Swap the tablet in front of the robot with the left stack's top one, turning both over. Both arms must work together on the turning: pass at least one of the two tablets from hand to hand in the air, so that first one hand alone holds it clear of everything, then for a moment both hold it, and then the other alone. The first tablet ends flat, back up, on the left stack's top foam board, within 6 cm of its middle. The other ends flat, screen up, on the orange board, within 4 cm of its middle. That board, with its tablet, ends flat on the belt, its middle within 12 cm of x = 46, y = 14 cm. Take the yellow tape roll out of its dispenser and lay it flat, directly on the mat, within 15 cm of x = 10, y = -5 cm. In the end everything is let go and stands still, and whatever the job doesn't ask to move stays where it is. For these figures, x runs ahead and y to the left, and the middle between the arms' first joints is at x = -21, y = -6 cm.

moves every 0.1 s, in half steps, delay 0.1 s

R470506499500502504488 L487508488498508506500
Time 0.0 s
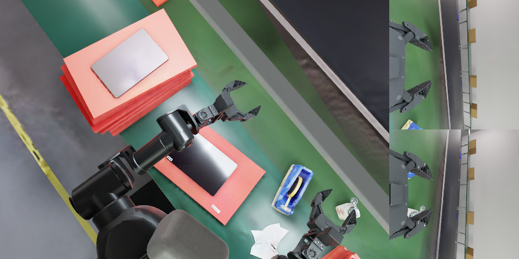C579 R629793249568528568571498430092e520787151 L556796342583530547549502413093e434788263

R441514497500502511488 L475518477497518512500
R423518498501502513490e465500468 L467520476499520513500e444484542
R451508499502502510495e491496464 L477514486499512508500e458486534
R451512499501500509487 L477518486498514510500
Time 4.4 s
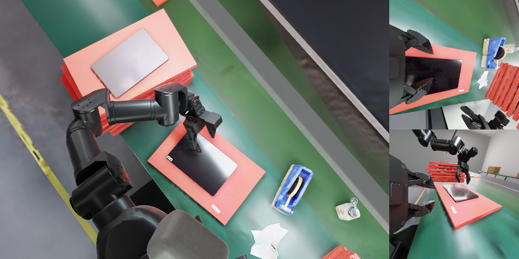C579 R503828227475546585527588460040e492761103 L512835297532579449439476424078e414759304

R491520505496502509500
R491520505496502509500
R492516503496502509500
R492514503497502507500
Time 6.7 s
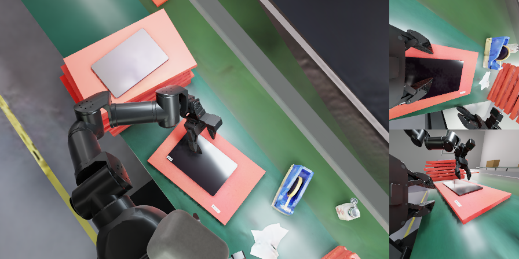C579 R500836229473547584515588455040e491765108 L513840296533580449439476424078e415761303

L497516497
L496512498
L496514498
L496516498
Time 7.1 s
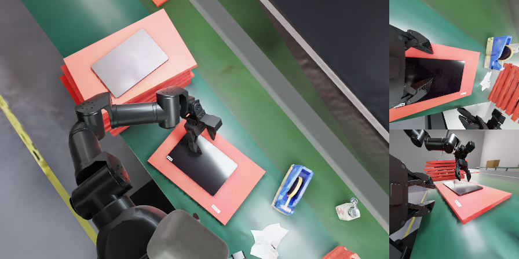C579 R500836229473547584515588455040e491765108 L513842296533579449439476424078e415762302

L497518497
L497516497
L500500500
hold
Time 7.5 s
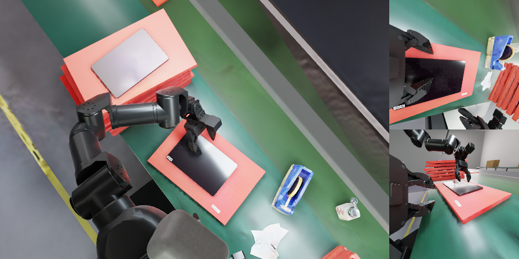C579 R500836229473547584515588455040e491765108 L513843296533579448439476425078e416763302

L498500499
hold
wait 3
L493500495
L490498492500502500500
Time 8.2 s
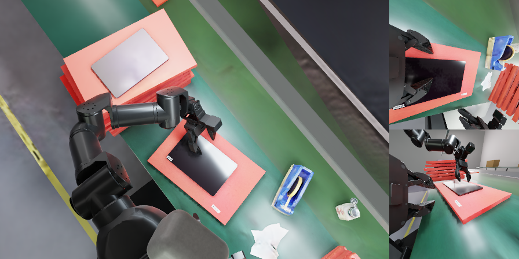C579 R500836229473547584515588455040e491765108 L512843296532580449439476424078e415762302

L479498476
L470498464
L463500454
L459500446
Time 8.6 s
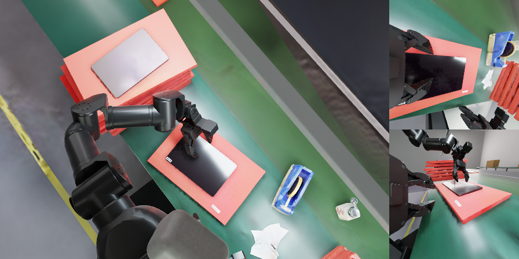C579 R500836229473547584515588455040e491765108 L509843292533580450439477424078e411761301

L456500443
L455500442
L459500446
L466500456
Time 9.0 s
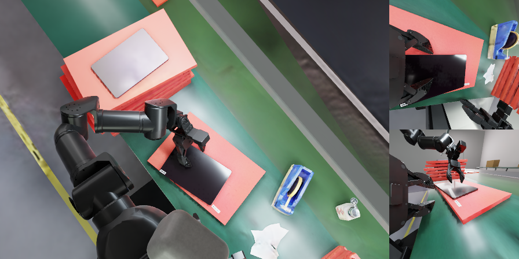C579 R500836229473547584515588455040e491765108 L500843282533580450439477424078e403758299

L470500462
L481500473
L484500476
L484500476
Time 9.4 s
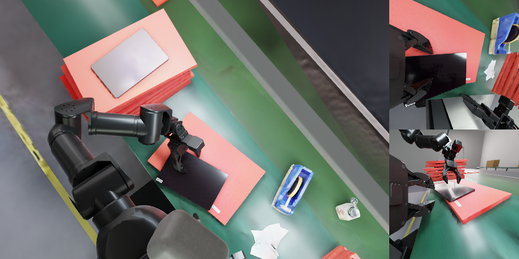C579 R500836229473547584515588455040e491765108 L497843278533580450439477424078e399756298

L484500476
L485500479
L485500479
L486500477
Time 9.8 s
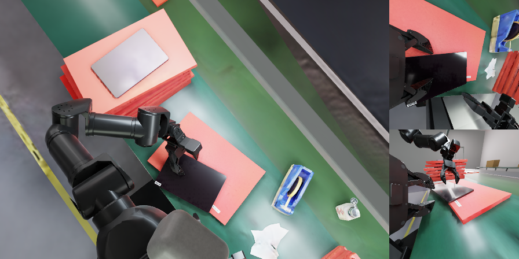C579 R500836229473547584515588455040e491765108 L495843275533580450439477424078e398755298

L486500477
L489500480
L493500486
L494498489
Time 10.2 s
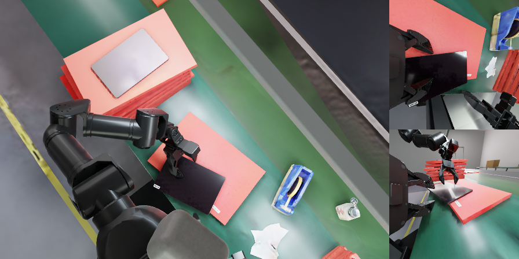C579 R500836229473547584515588455040e491765108 L494843273533580450439477424078e396754297

L496498490
L496500490
L497500492
L497500492
L497500492
L497500492
R489512515 L497500492
R478526528 L497500492
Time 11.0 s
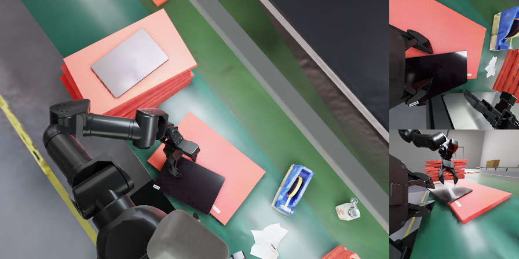C579 R500836230473547584515588455040e491766109 L493843273532580449439477424078e396754297

R470530535 L497500492
R472528536 L497500492
R477522540 L497500492
R479516541 L497500492
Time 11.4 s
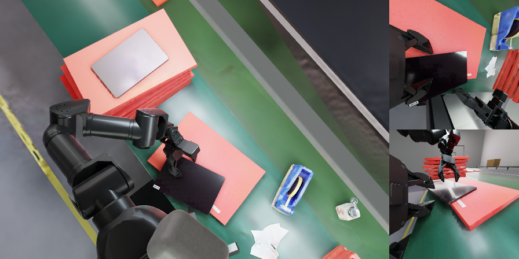C579 R494842237473547584515588455040e489770114 L493843273532580449439477424078e396754297

R485504537504500502500e515518517 L497500492
R488496534507500503500e522514509 L499500493
R492492518517498505500 L499500493
R495486511527498509500 L498500495
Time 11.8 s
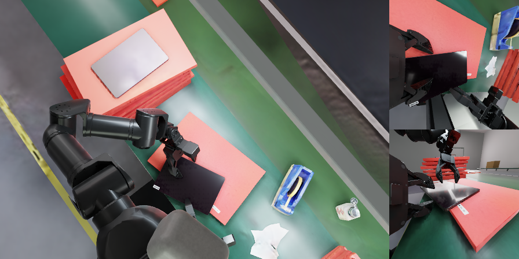C579 R491842244471541587513591461040e491773118 L493843273532580449439477425078e396754297

R503484503530500510500 L500500496
R505478504533500509500
R505480504531500509500
R506482507527500509500
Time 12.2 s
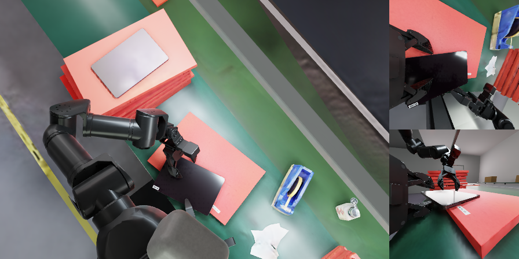C579 R491838244469518593506598483040e495775119 L493843272532580449439476425078e396754297

R504490510516500504460 L506480507
R505494513504500500460 L512462513
R504492510503500499469e513502501 L517440522
R501490507502500501489e514500497 L517430527
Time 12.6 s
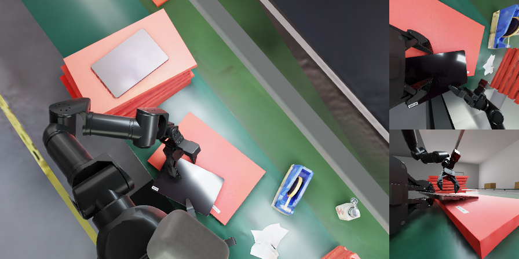C579 R492838245469512594504599488010e497777121 L493838271531579446439474426078e396752298

R501496503502500501491 L512450524
R501496503503500499491 L487464531504496491500
R501496503503500499491 L462464540502492486500
R501496503 L465478542506494492500
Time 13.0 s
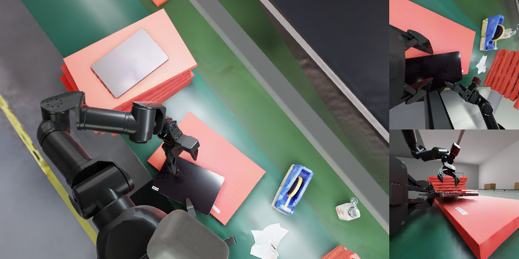C579 R492838245469512594504599489010e498777120 L493828274536576446438476425078e392745300

R501496503 L464478539506494490500
R500496500 L461464542504492484500
R500496500 L465478538504490491500
R499472502506500502491 L466474540505490489500
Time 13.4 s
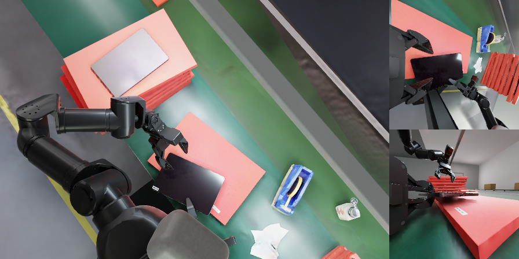C579 R492838246469511594504599489010e498777120 L485822279544574448440481422078e381738291

R498450504511500505491 L456460543503492482500
R500438504516500504491 L450462548503488482500
R501442503516500504491 L450470547504484484500
R526452504509508504491 L467482528504486484500
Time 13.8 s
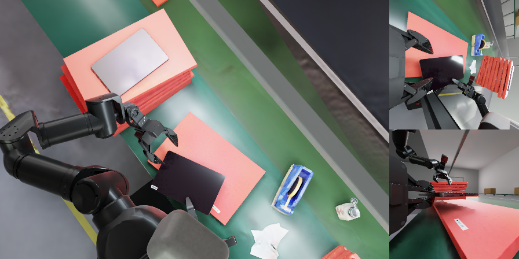C579 R492827246468502595501600498010e498776119 L475814286557566451443489419078e371737274

R554462505501516503491 L480496511503486486500
R563470504500518500491 L488500504503488488500
R563468504502518501491 L498512490502488490500
R565466505500518500491 L507520479500488489500
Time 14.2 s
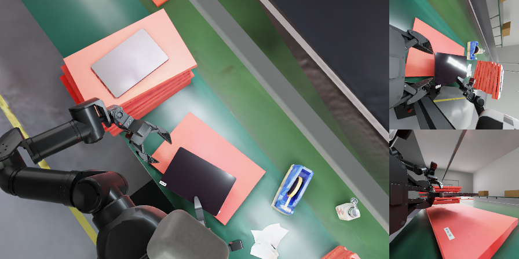C579 R503821247479501598500600499010e496774117 L473813285566561457449495414078e368738262

R560468505500516500491 L509522473500488489500
R560466505502516501491 L511524472501486487506
R565466505502518501491 L514526467501486487506
R562466506500518500491 L511526468500488489505
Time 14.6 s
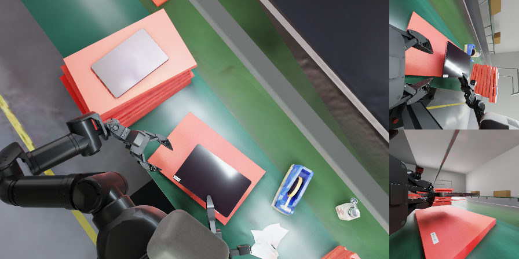C579 R514816248489501599499600499010e495773116 L475817278574555461455498411080e368740255

R560468505500516500491 L515526469498488488505
R563466504502518501491e499496497 L516528467499486487500
R565468505501518498491 L515526469500488489500
R558468507500516500491 L515526469500486489505
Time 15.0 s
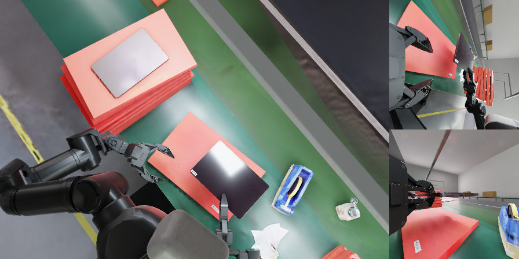C579 R527810249502501600499600499010e493772116 L478822270582547467463500407085e369744246

R564466507500518500491 L517528468501486487500
R562466506502518501491 L513528469498488488500
R562468506500518500491 L516526467500486489500
R565466510500520500491e504504506 L518530462502484490500
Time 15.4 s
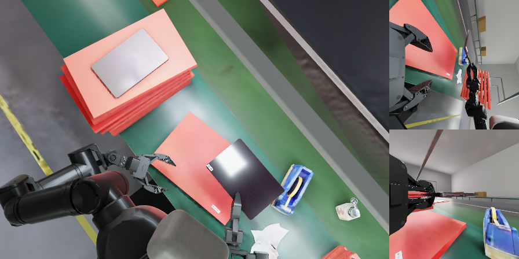C579 R539805251514502599498600498010e491773117 L481826263588539474471502404089e372748237

R563464509501518498491e510506502 L518528462499484491500
R556466512501516498491 L521528459498482495500
R562466513501520498491 L526530452500480496500e512508477
R563464511501520498491 L524526452500482496500e508506492
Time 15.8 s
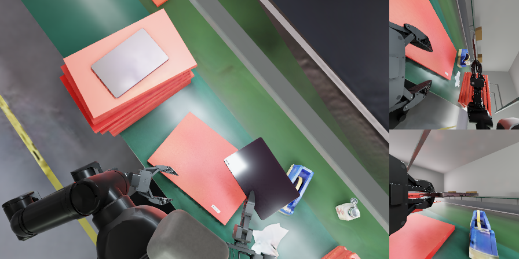C579 R553799253530504595498600497010e492775119 L486832253594533488486503401089e377752226

R561464510501518498491e520512510 L522528446498484499500
R563466511501518498491e527512507 L527528446498480499500
R552466515501514498491 L528526447498480499500e518512477
R530474510501508498491 L519518469498486499500e501510513
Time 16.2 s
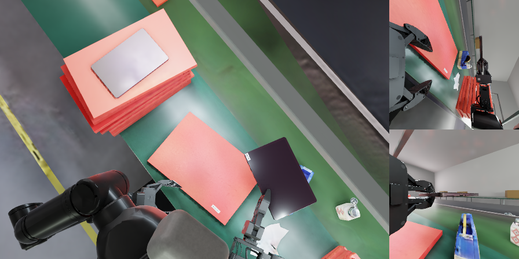C579 R565795254541505591498600496010e493777122 L490837243595532498498502400089e380753221

R530476506501508498491 L515514469500494500500
R532480507501510498491e525506502 L513516473502492501500
R532476507502510496491e532506500 L514514476500490500500e506512507
R516480509501504498491 L511512483500490500500e498514525
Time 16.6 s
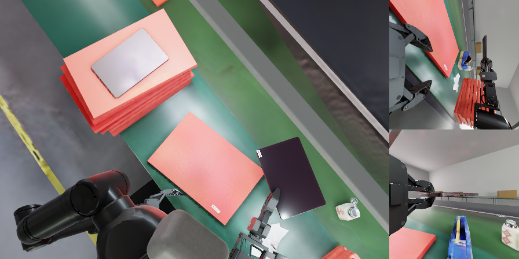C579 R571792255548505588497600496010e495779124 L493839236595532505505501400089e382754220

R515484506501504498491 L509510482500496500500
R518484503 L508510486502496501500
R516486504501504498491e522502498 L507510494e500512522
R516488502e526502495 L507508494502496501500e496512531
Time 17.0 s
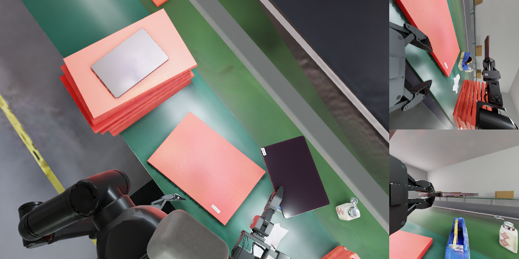C579 R574790256550505586497600496010e497779125 L495841232594532510510500401089e382756222

R511486505501502498491 L506508492500498500500
R511486505501504498491 L506508492500496500500
R507488503 L502506501
R504488502e515500495 L500502504e498506516
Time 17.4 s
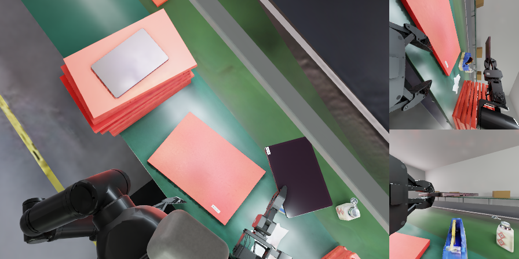C579 R576790256552505585497600496010e500780126 L496842230594532512513499401089e382758225

R504490500e516498493 L499502508e496506520
R501490503 L501502507
R499490502 L501502507
R502490501 L501502509
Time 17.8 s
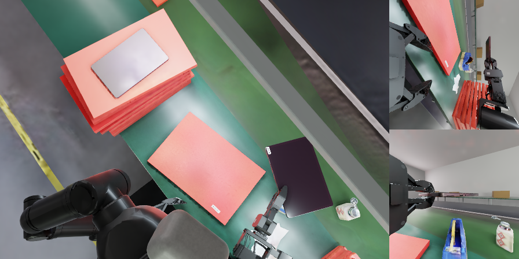C579 R577789256552505585497600496010e501780125 L496842230594532512513499401089e382758226

R503494499 L500502506
R503496499 L500502506
hold
hold
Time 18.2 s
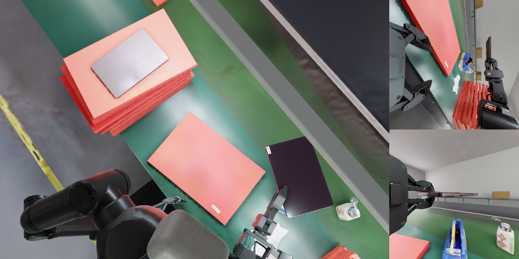C579 R577789256552504585498600496010e501780125 L496842231594532512513500401089e382759227

hold
hold
L500514500
L500530500
L503532499
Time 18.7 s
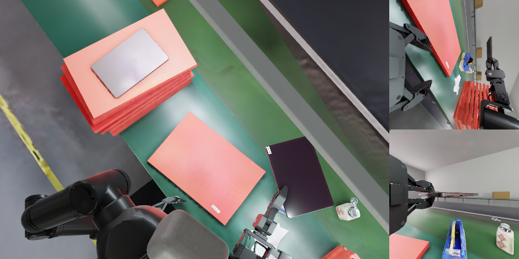C579 R577788256552504585498600496010e501780125 L496845231594532512513500401089e383760228

L503526499e513524527
L515514515e507520535
L527504524
L527494546501490498500
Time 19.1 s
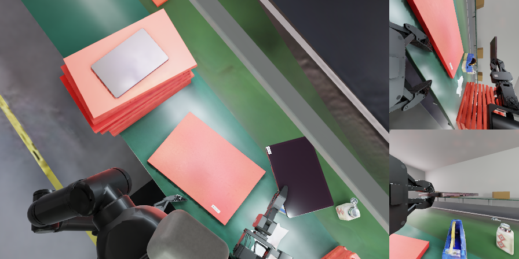C579 R577788256552504585498600496010e501780125 L498849234594533512513500401089e385764231

L518494561500480500500
L514498571499474502500e507508503
L514498575500472500500e508512508
L516496550500480500500
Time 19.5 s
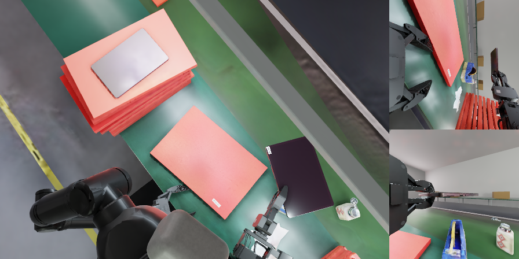C579 R577788256552504585498600496010e501780125 L501849246590534526528501404089e386766231

L518496551497480501500
L518496566497476501500
L515496563500478500500e512514513
L517496559499478502500e511516520
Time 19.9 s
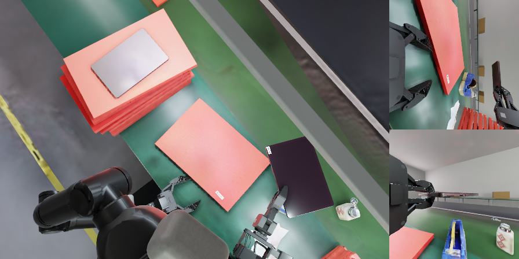C579 R577788256552504585498600496010e501780125 L503849258585535540543500409089e389768230

L521498559498478504500
L523494555498480499500
L521494559498478499500
L522498567498476504500e523524518
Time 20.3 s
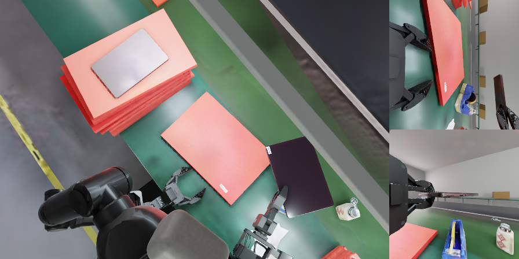C579 R577788256552504585498600496010e501780125 L507849269577537552556500417090e392771232

L521494559497478501500e520524530
L529492555497488501500
L531498556497492503500
L529492560497492501500
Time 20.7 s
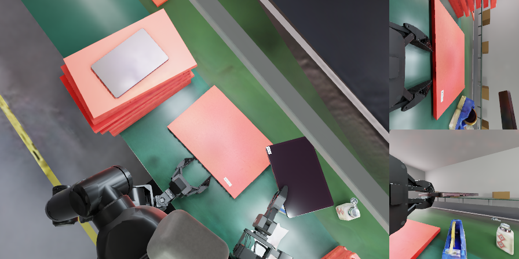C579 R577788256552504585498600496010e501780125 L511850283568541561567501425090e396775237

L533494557497498501500e516518545
L538496559497502503500e516518561
L535492556498504504500
L539490553497502503500
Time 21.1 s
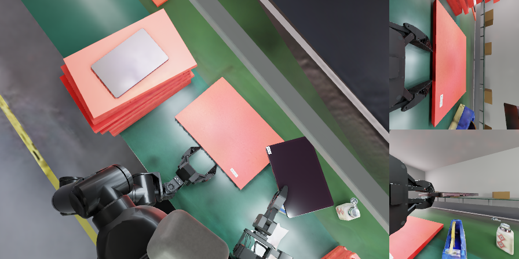C579 R577788256552504585498600496010e501780125 L517850293566544560567500426090e400778244

L544494557497502503500
L543490554497502501500
L541492552497502503500
L547496554496504505500
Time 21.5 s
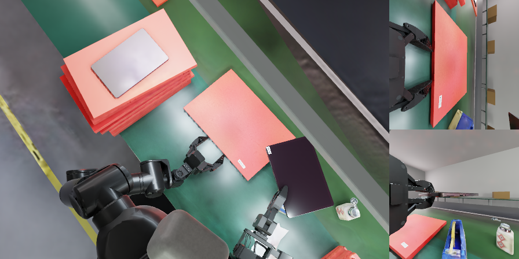C579 R577788256552504585498600496010e501780125 L525850304566549557566500425090e406782251

L545490553497504503500e536512545
L543492552497502503500
L548496552496502505500
L546494547496502505500
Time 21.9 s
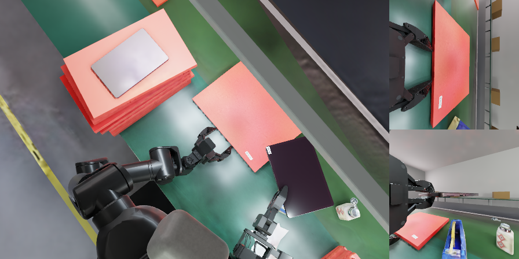C579 R577788256552504585498600496010e501780125 L533850313565553554564500423090e412784258

L548494546496502505500
L554496546495502507500
L551492545
L552492543497502501500
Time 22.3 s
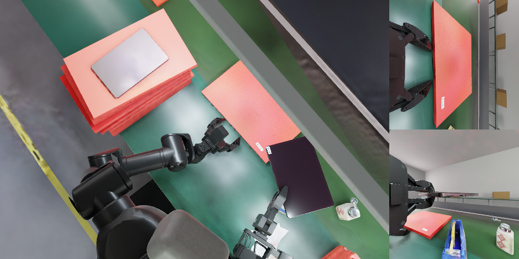C579 R577788256552504585498600496010e501780125 L542849322563558552563501422091e423786265

L553502539
L549496538
L539496527e536494528
L508478506e498494521
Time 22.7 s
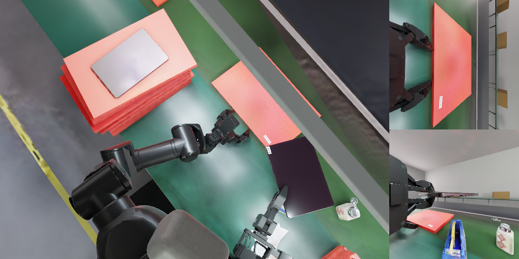C579 R577788256552504585498600496010e501780125 L551849330563559551562500422091e432786270

L483456495
L457434504
L440422521
L432412533
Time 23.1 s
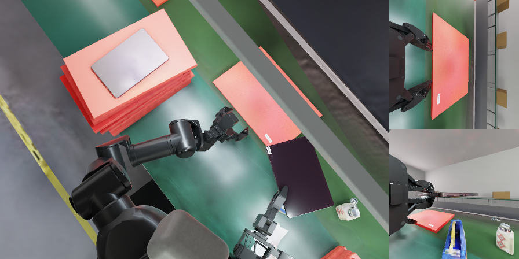C579 R577788256552504585498600496010e501780125 L545837332563559550562500422091e425783275

L433412531
L433412531
L432414533
L432414533
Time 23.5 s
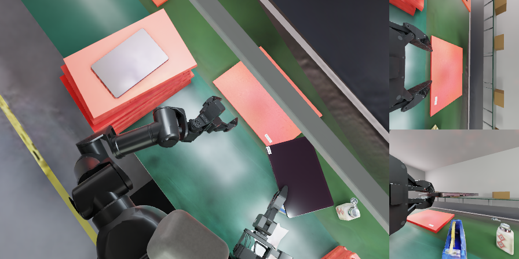C579 R577788256552504585498600496010e501780125 L533822336563559550562500421091e415779278

L432414535
L432412535
L431412536e464478504
L431412536e469480502
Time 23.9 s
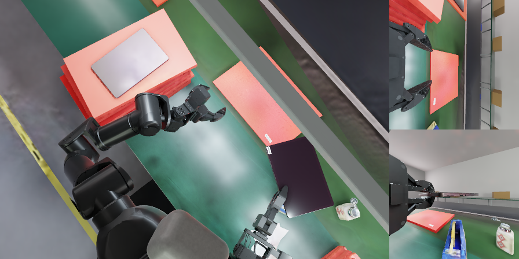C579 R577788256552504585498600496010e501780125 L520805342563559549562500421091e405773281

L432410535
L431410536
L430410538
L430412538
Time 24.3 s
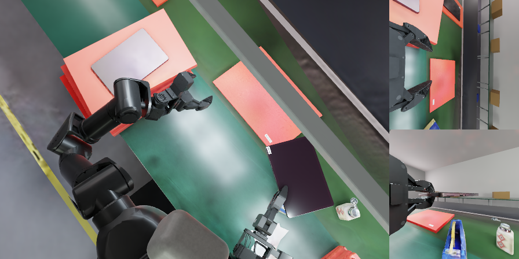C579 R577788256552504585498600496010e501780125 L507788348564559549561499421091e400769284

L430412538
L430412538e450436527
L429412540e443424524
L454452527
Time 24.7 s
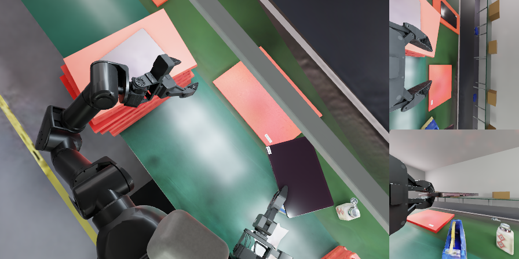C579 R577788256552504585498600496010e501780125 L492768355564559550562499421091e393760289

L482486512
L499504497
L499504497
L501504498
L501504498
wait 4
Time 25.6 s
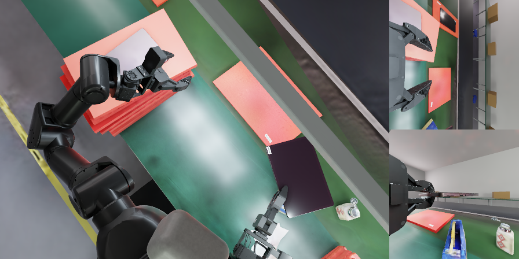C579 R577788256552504585498600496010e501780125 L490766357563559550562500422091e390755290

L497502501e499500497
L494506508498502499500e496498498
L485512520496500500500e494494498
L476518531494498500500e492490499
L469524539493498501500e488488497
